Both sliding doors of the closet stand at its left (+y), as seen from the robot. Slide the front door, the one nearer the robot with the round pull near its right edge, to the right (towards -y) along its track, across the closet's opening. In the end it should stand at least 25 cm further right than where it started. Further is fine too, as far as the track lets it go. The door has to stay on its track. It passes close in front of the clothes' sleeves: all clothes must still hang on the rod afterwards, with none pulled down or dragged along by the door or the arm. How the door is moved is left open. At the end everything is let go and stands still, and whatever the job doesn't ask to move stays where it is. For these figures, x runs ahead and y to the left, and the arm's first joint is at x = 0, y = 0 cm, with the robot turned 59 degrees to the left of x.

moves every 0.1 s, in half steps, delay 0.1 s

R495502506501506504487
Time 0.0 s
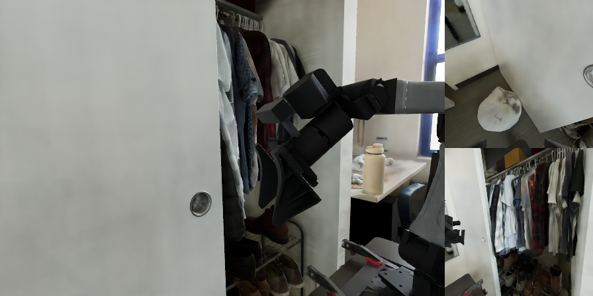C507 R519542340423563490489501599075

R490504509504514507487
R476510524509532518485
R465520535514550527493
R458530550518564532481
R450528558519572536494
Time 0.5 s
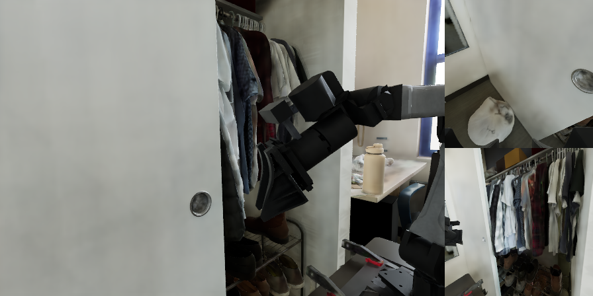C507 R515543341417555504501496600044

R446518566519576542480
R443514567519578544500
R445518568519580544480
R451520567519580544495
R457516565519578544480
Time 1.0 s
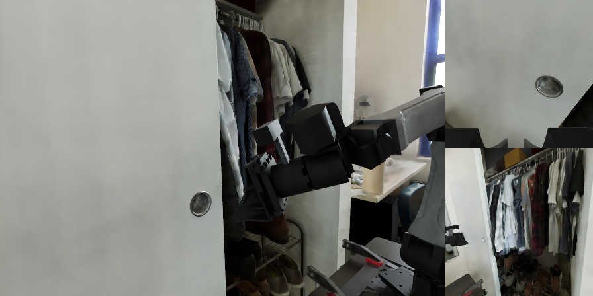C507 R504548351418529549547488587005

R460514564520578546495
R470510555517570543500
R481508547515560537500
R494500535510546528500
R500494527508534521500
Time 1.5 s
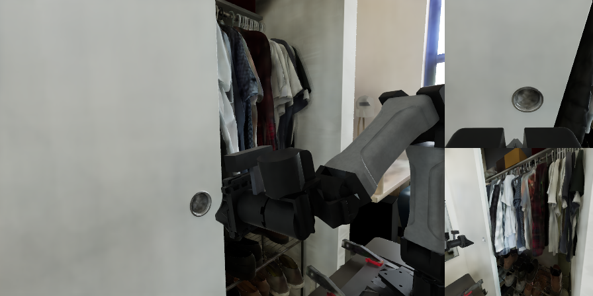C507 R495551359439505579579494562000

R505494517504522513500
R505498511504512507500
R504502505502508501500
R503510503503504497500
R502516501502504493500
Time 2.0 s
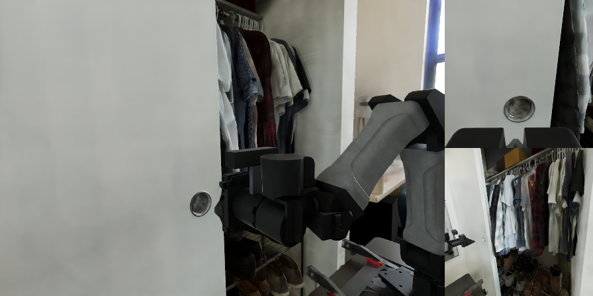C507 R496548361445499584584501555000

R501518502504502493500
R501518502504502493500
R501514502502500493500
R502506501
hold
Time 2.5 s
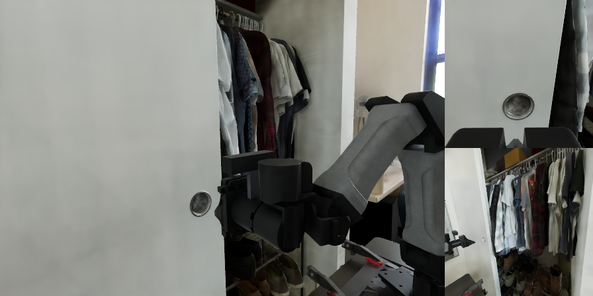C507 R496550361446500584584498554000

hold
hold
hold
hold
hold
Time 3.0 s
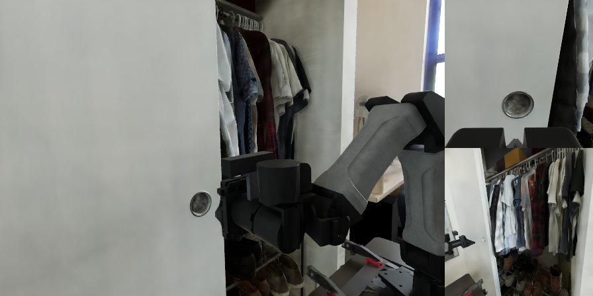C507 R496551361446500584584496554000

hold
R500496500
R500496500
R492496523501508502500
R484498544501516502500
R473498571501524502500
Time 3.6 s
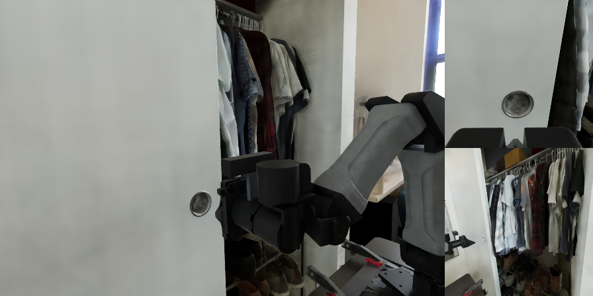C507 R496551363447500585585497553000

R462502584501530502500
R465510573499526498500
R467516560501522496500
R468516549501520496500
R481516543501514496500
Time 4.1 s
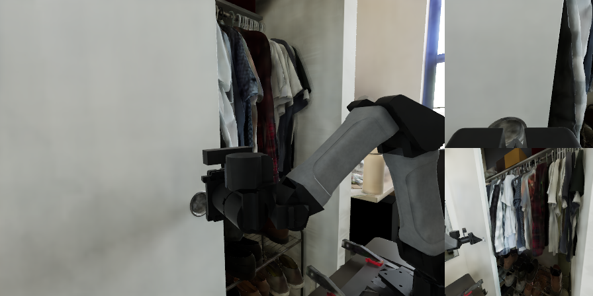C507 R490549377462500592592500538000

R495518541502510493500
R509518537502506493500
R511516532501504496500
R517516530
R524516539500502494500
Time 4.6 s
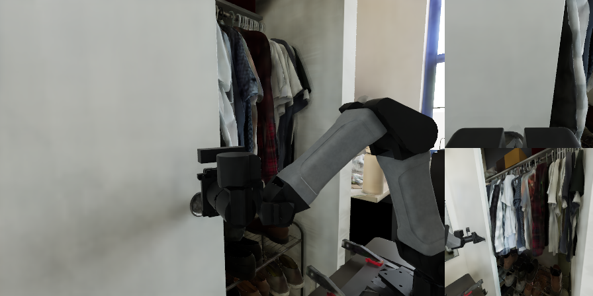C507 R490550382465500594594499535000

R528510546
R535508554
R546508570501510496500
R556508584501514496500
R570508598503518495500
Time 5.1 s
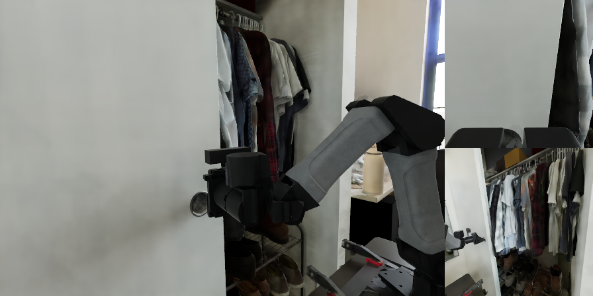C507 R491551383455501589589500545000

R588508614503524495500
R610508626503532495500
R604508622502540493500
R593508612504546493500
R606506619504548493500
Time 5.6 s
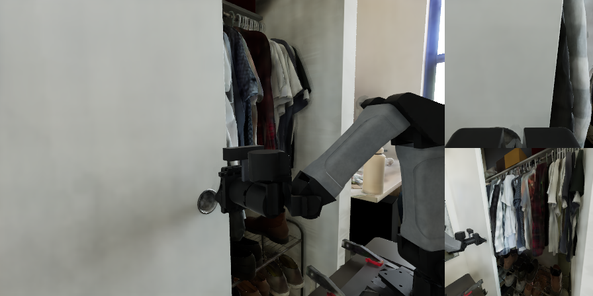C507 R496551387446501584584501554000

R593506610504544493500
R602506614503538495500
R615506621503538495500
R598506607503534495500
R584506596503536495500
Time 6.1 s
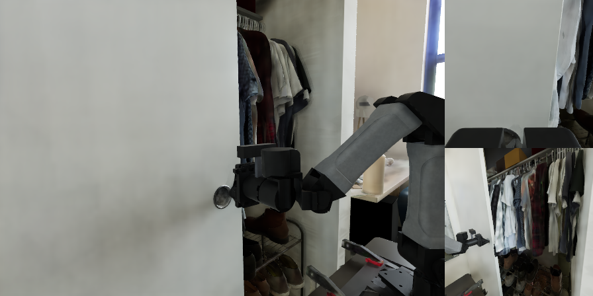C507 R507551395450501586586501550000

R592506600503538495500
R597506605503532495500
R584506594503526495500
R591504598503526495500
R599504604503528495500
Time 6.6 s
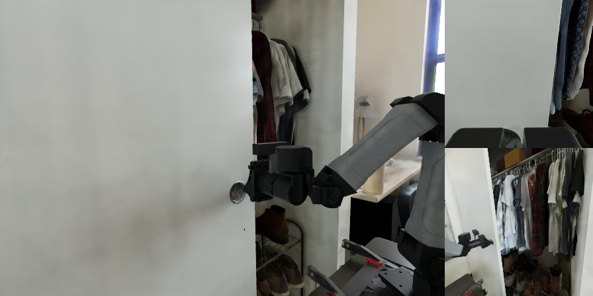C507 R517551404455501589589501545000

R585504592503524495500
R591504596503524495500
R596504599503524495500
R579504585503520495500
R580504587503518495500
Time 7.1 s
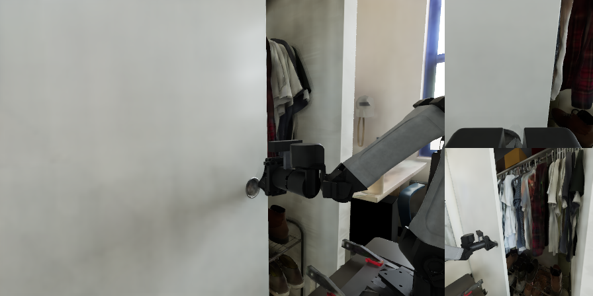C507 R530551414458501591591501542000

R584504588503518495500
R565504573503512495500
R558504569503510495500
R553504566503508495500
R541504555
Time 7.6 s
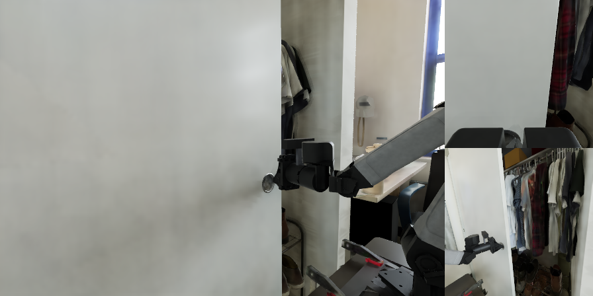C507 R544551425467502594594500533000

R528504544
R506504519501494496500
R484504496501492498500
R476504469501488498500
R480502452501490498500
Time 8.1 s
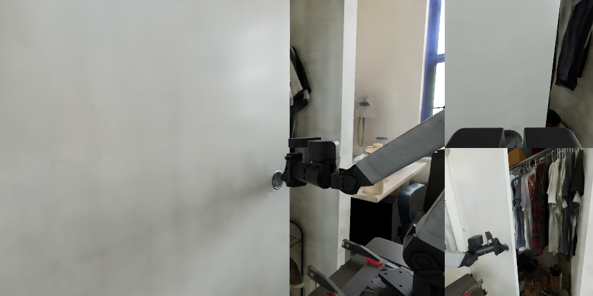C507 R548551429469501595595500531000

R507490440501494498518
R530480439501500496518
R535488456498504494516
R541488461497506490527
R543494460493506483530
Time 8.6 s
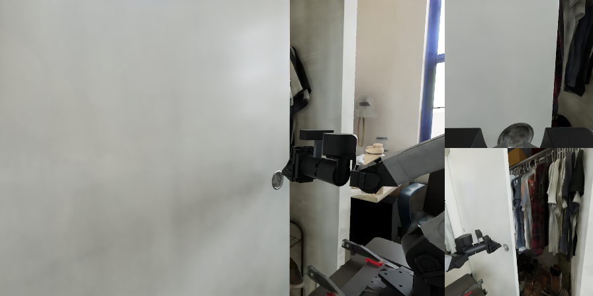C507 R551542418464495593593504536029

R542488458493506483540
R541476461494506485524
R525484480496506487516
R515498494496506487500
R507512502496504487500
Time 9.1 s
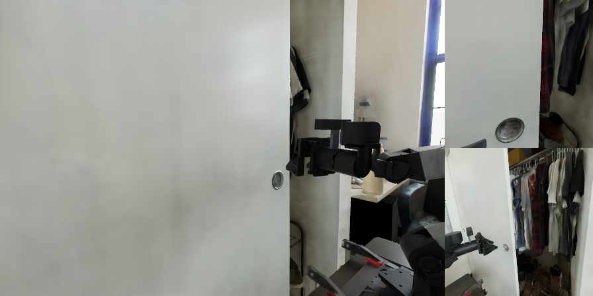C507 R556537410465497594594503535075

R501512504497504488500
R499504504498502492500
R499500504500502494500
R497496503
R499492502
